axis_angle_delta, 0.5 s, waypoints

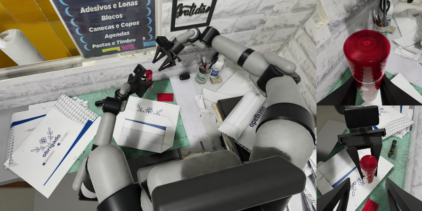R 492 -33 359, -23 78 -58, 96 29 1, 48. L 479 13 271, 43 -80 -43, -88 -47 -2, 29. Camera 23 81 953, 42 -10 -90, -24 -97 0

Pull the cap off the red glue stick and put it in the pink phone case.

right position: -1.3 4.3 -3.1; rotation: -0.95 0.02 -0.30 0.6; gripper: 4.9
left gripper: 1.5
